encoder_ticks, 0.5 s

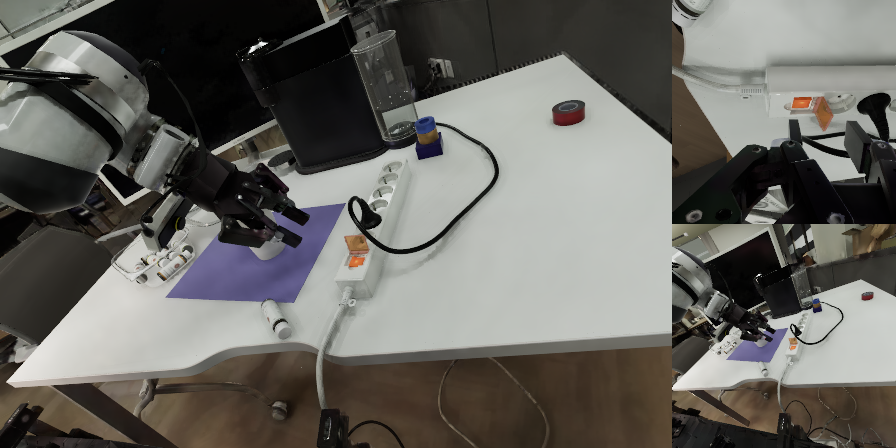R joints 8 14 -20 -147 -75 151 154, 420 -172 116, 7 -57 -82, 99 -5 12, 39. Camera 48 -428 376, 75 39 -53, 20 -90 -38
2134,2208,1820,381,1193,3769,3795,39

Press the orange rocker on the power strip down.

2138,2321,1766,455,1123,3836,3843,39
